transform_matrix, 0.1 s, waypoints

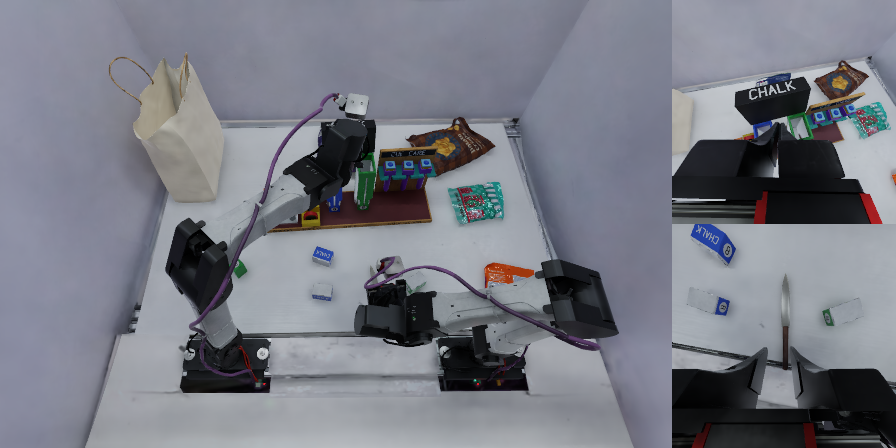R 100 -69 67, 66 15 -74, 19 -98 -4, 35. L 422 6 286, 92 -18 -35, -19 -98 0, 0. Camera -171 40 954, 49 0 -87, -1 -100 0
right matrix: 0.729 0.187 0.658 0.100 0.112 -0.982 0.154 -0.069 0.675 -0.039 -0.737 0.067; gripper: 0.035
left matrix: 0.339 -0.195 0.920 0.422 -0.066 -0.981 -0.183 0.006 0.938 0.002 -0.346 0.286; gripper: 0.000

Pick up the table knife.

right matrix: 0.697 0.174 0.696 0.107 0.119 -0.985 0.127 -0.075 0.707 -0.005 -0.707 0.058
left matrix: 0.336 -0.196 0.921 0.424 -0.073 -0.980 -0.183 0.005 0.939 -0.005 -0.343 0.284
